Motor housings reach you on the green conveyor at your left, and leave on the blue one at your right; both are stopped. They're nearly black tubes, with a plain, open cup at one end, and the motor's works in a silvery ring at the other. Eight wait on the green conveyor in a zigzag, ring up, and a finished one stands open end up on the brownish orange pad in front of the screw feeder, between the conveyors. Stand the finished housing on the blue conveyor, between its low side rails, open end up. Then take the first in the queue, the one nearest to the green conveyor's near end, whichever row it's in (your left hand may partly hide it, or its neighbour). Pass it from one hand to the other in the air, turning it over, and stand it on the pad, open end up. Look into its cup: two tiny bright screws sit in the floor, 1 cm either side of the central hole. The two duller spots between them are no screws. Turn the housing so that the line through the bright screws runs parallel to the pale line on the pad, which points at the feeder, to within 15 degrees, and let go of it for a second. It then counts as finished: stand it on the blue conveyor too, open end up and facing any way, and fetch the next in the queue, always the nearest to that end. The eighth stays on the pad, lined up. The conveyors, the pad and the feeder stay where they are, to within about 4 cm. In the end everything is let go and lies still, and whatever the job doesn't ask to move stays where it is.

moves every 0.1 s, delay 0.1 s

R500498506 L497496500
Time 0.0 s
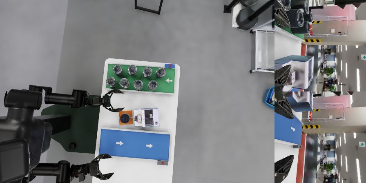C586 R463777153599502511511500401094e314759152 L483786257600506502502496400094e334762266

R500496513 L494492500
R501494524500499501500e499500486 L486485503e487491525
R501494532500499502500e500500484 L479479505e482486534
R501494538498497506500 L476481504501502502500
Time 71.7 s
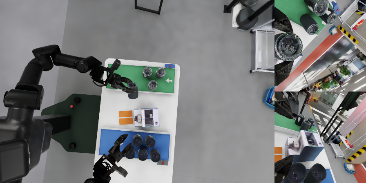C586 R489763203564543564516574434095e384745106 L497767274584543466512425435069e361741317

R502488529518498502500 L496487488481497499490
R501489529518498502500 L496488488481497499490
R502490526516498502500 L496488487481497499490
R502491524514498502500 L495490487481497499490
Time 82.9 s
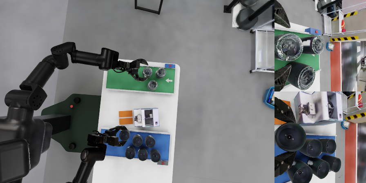C586 R480790196570571491488499401069e397747126 L523798307582557491490500401094e389734318

R501512475500513500490
R501516483501507500490
R501518489
R500515494 L500501500501500500460
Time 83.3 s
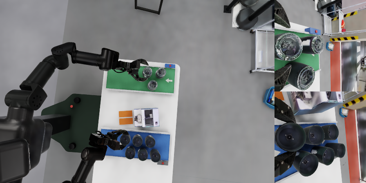C586 R481795188568571482474500404069e393750126 L523798307582557491490499401094e389734317

R499511497 L501501500500500500460
R500505500500500500526 L501501499500500500460
R501502500500500500526 L501500500500500500460
R500495501500500499523 L498494500500500500460
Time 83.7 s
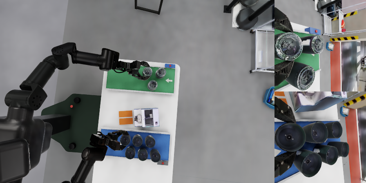C586 R480799187568571481473500404076e392750125 L523798307582557491489500401069e389734317

R499489501500500499512 L497487500500500500460
R499477504501500499500 L494470501500500499460
R500468506503499500500 L490457500
R502466512509497498500 L489456495493499499490
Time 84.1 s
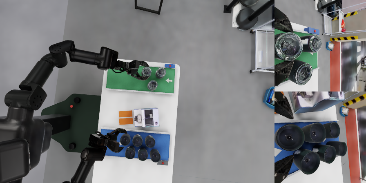C586 R479794187568571482473500404094e393750125 L521791306581557491490498401069e387731320

R504468514513496497500 L489462490486498500490
R504475514515495498500 L489472490483497501490
R504478514516495498500 L492476491482496500490
R504480513516495498500 L492481490482496500490e489508499
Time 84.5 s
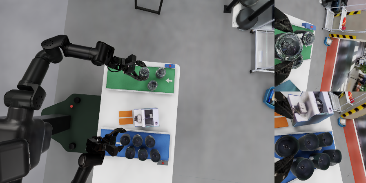C586 R481783194570571500480519404094e392748121 L517778301581555481493477403069e382726324

R504481515516495498500 L491483488482496500490
R505482515516495498500e490504493 L491483486482496500490
R505483515516495498500 L492483486482497501490
R505484515516495499500 L491485485481497501490
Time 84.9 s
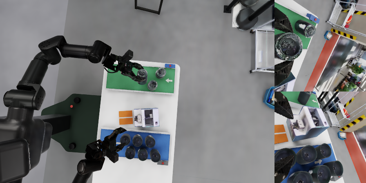C586 R483775201572566522489542410094e389748117 L513771295582550471499452412069e377730324

R506484516516495499500 L492486485482496500490
R507484516516496498500 L491488483482496500490
R507487516515496499500 L491488481481496500490
R506488517515495499500 L491488482481496500490
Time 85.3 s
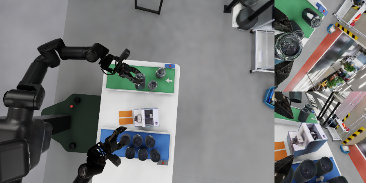C586 R485768209571557542497562421094e387749115 L509766288583543463504430429069e373736321

R507487517516495498500 L491489482481496500490
R506488517516495499500 L492489482481496500490
R507489518516496499500 L492490481481497501490
R507488519516495499500 L491491481481497501490
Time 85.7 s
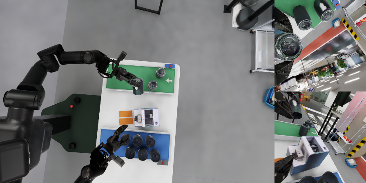C586 R488763216568543559505578438094e386750116 L505762280584533457508413451069e368743315

R506489520516495499500 L491491481481496500490e487522477
R507489518515496499500 L491493480481496500490e486523475
R506490519514495499500 L492492479481496500490
R506491517513495499500 L492493480482496500490
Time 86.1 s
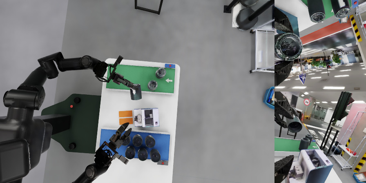C586 R490758224564526572510590458094e386752119 L502758272586521454512403477069e363752306

R507490516513496499500 L491494478481497501490
R506491515511497499500 L491495479482497501490
R505492514510497499500 L492495481484497500490
R504492513508497499500 L493496482487498500490
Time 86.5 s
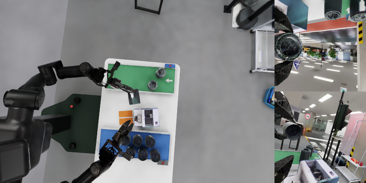C586 R493754230560512579514596474094e388752124 L499756264588511454513401503069e358758297

R504494512506498500500 L494497484490498500490
R502495508503498500500 L496497491495499500490
R501496508502498499500 L496497491496500500490
R502494508503499499500 L496497492496499500490
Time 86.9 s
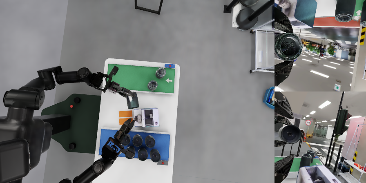C586 R494752234558506581516597482094e390752127 L496755259589506455514402515069e355761291

R501496508 L496499492497499500490
R501496507e507495499 L497499493e496498503
R501496506e508494498 L497498493498500500490e496497505
R501496506501499499500 L496498491
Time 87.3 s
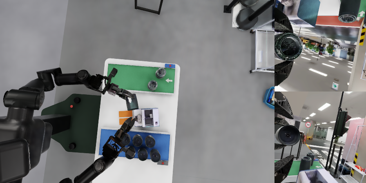C586 R495751236558504581516597484094e392751128 L495754256590504456514403519069e353761289

R501497504 L498499495
R501498504 L498498496
R500497506 L498499495
R500497505 L498499495
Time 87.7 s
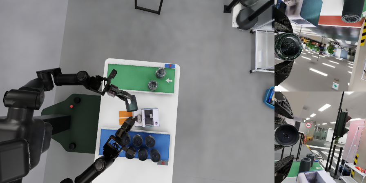C586 R495750237558503582516598485094e393750128 L494754254589504455514403519069e352761289

R500498503e504496498 L499500498e499498505
Re504496497 Le499497506
hold
hold
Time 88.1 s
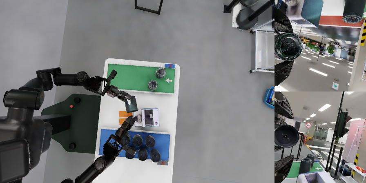C586 R496750238557503582516598485094e394750128 L494754253589504456514403520069e352761290

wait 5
R499501504499500502500 L500499499500500499490
R498501509499501503500 L501498498500499497490
R496501517500501506500 L501498495501499494490
R493503522499500508500 L501498492501499491490
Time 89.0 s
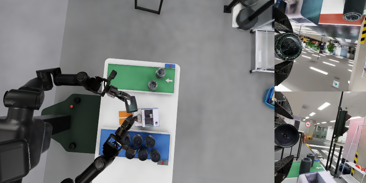C586 R496750240558505581513598484094e394750129 L494753253590501456510402519069e352761290

R493502519499500505460 L502499493501499493490
R495500515500500502460 L502500495500499496490e501499503
R497502508500500501460e505496499 L501499497e501498506
R498503504500500500460e505495496 L500502498
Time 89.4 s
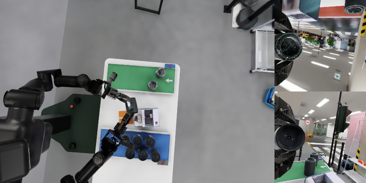C586 R494750246558509581507598484072e395750133 L495752251590493458501402518069e352761289

R498501502500499500460 L499501497
R498500502500499500460 L499501497
R498500502500499500460 L499501497500501500525
R498500502 L498501498500501500525
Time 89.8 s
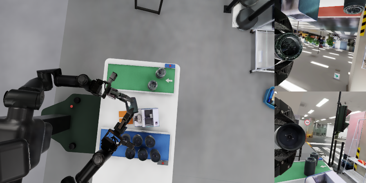C586 R494751246558509581507598484069e396749132 L495752251591493458501402518069e351761290

R498501495 L496502503500501500523
R501501486 L496502512500499500512
R498510480494500498490 L495505521502499500500
R493518479489498496490e500492476 L494508527504500500500
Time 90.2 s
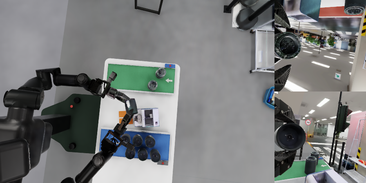C586 R493752244558510581507598482069e396749129 L493752252590493457501402518094e350760291

R490522484485497494490e503489477 L498511528509500501500
R492520487482497493490 L502512524514500502500
R491518490481496493490 L504510519516500501500
R491517490481496493490 L505509517517500501500
